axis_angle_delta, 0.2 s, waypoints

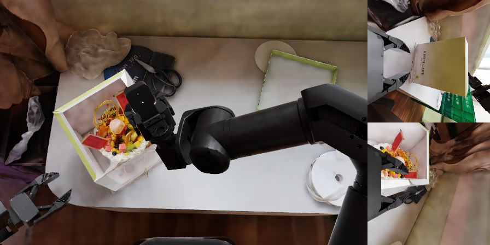R 466 100 232, 68 35 -64, 50 -86 6, 57. L 277 347 66, 63 -70 -34, -74 -67 0, 61. Camera 164 -3 992, 30 -1 -95, -2 -100 0

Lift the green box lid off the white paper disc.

right position: -1.2 -0.8 4.3; rotation: -0.22 0.24 -0.95 0.2; gripper: 5.8
left position: 0.0 0.0 0.0; rotation: 0.27 0.05 -0.96 0.1; gripper: 6.0
